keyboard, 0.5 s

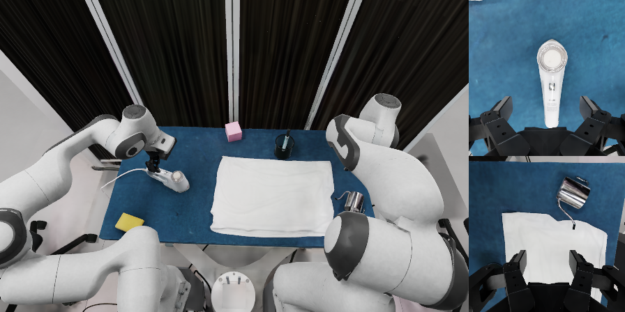R 418 876 512, 0 100 0, -2 0 -100, 55. L -305 967 564, 4 100 2, -34 4 -94, 85. Camera 1147, -1 85 52, 100 1 0

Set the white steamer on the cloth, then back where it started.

R> x1 L> a1
